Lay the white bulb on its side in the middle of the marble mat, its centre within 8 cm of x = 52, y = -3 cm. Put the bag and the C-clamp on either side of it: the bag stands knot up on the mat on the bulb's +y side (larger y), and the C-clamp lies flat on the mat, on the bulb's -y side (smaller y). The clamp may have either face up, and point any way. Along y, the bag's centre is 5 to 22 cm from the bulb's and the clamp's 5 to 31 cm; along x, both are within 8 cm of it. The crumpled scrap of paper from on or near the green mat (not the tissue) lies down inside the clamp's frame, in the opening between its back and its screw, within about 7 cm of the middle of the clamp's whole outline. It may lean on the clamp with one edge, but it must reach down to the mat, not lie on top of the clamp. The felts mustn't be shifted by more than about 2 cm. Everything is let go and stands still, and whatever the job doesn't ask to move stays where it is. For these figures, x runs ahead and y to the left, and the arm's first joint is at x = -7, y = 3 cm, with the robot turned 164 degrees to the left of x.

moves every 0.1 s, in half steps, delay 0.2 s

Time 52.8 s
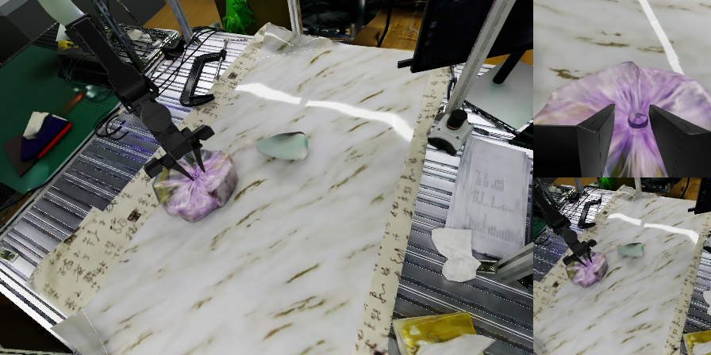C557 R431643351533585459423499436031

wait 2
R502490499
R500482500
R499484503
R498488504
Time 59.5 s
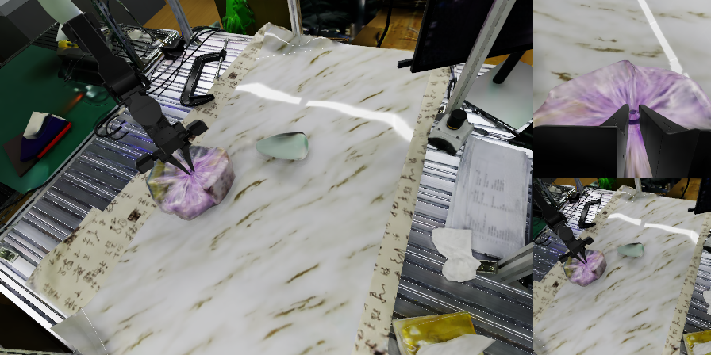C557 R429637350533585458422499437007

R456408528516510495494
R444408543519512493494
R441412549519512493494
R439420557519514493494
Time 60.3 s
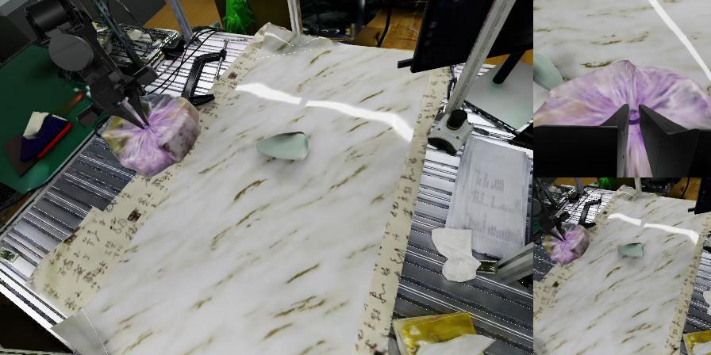C557 R411604364534589471415517451007

R489488516
hold
hold
hold
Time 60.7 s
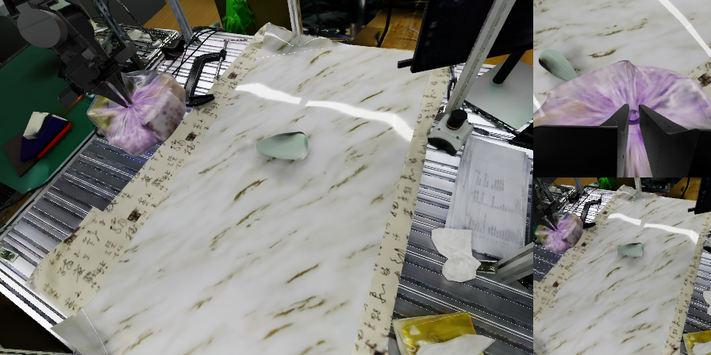C557 R405596372536590475413523456007

R496500498
R490500495500504500494
R483500492500508500494
R471500488500510500494
R460496485498514501494
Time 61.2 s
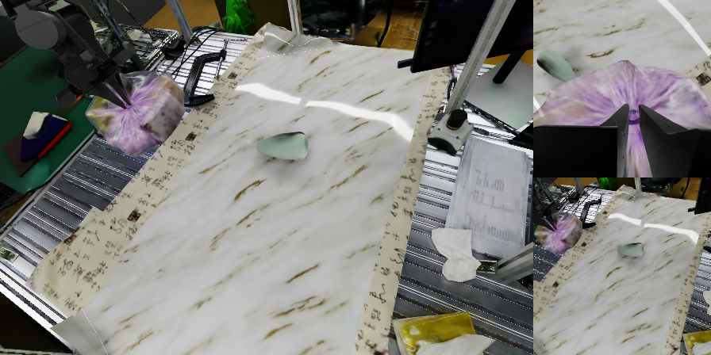C557 R404596371535590475412523458007

R449496480498518501494
R441496478500520500494
R429496478500524500494
R420496482498526501494
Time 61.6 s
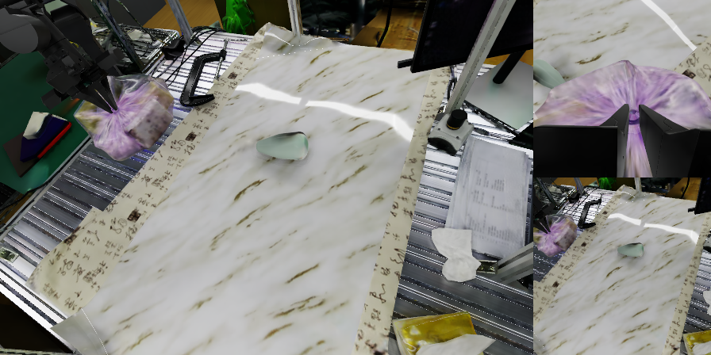C557 R397596368533590471409522465007

R412496485498530501494
R404496487498532501494
R398494492498536501494
R390494499498538501494
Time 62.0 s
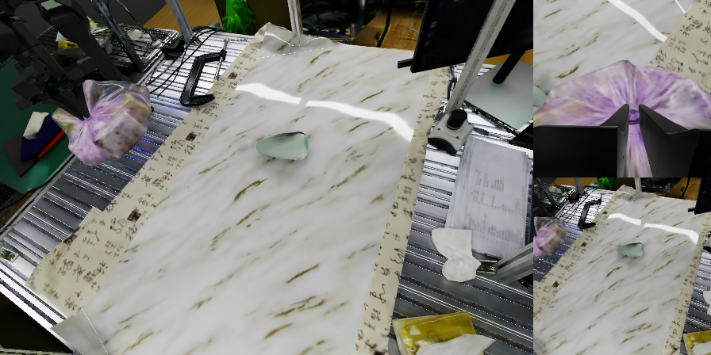C557 R379595364526590464403522485007

R384494507497540502494
R380496517498542501494
R380494527497544502494
R376494536497548502494
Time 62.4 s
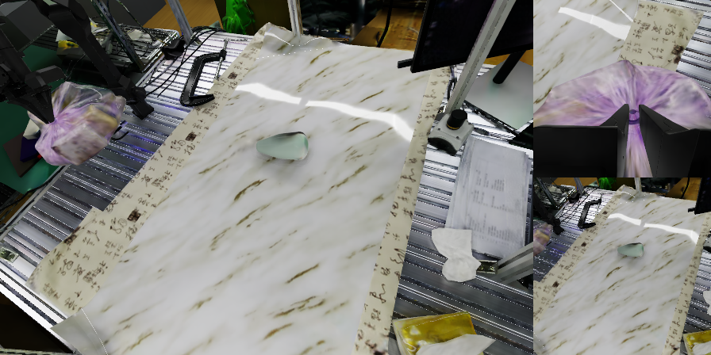C557 R360594364516589457402521507007

R376496548499548503494
R381496559499550503494
R386496570499550503494
R391496581499552503494
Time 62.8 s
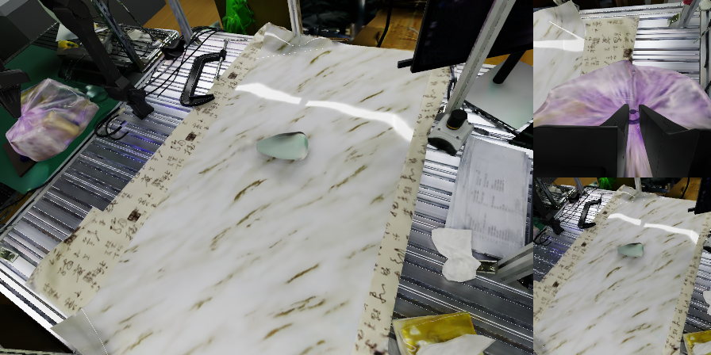C557 R332592372498588453411519541007

R397498591499554503494
R409498603499556503494
R419498611499556503494
R430498618500556504494
